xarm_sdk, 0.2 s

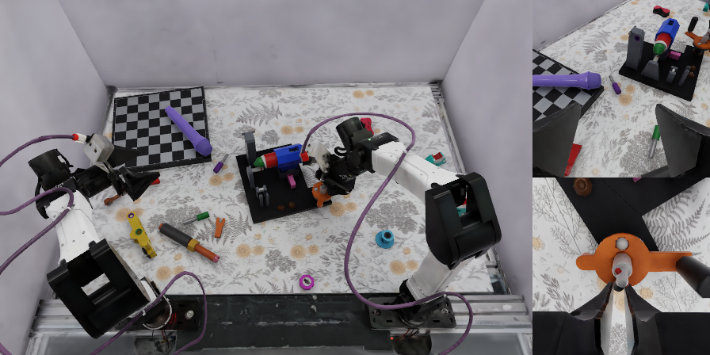R 308 -134 82, 13 48 -87, 96 -27 -1, 11. L 300 323 236, 65 -75 -9, -75 -66 1, 80. Camera -181 24 963, 51 2 -86, 0 -100 -2
right.set_servo_cartesian([308.4, -133.8, 81.6, -179.4, -30.0, 73.9])
right.set_gripper_position(100)
left.set_servo_cartesian([299.7, 322.6, 236.2, 172.7, -84.8, -41.6])
left.set_gripper_position(738)

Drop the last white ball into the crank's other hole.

right.set_servo_cartesian([312.2, -131.8, 76.7, -180.0, -30.3, 74.3])
right.set_gripper_position(42)
left.set_gripper_position(733)
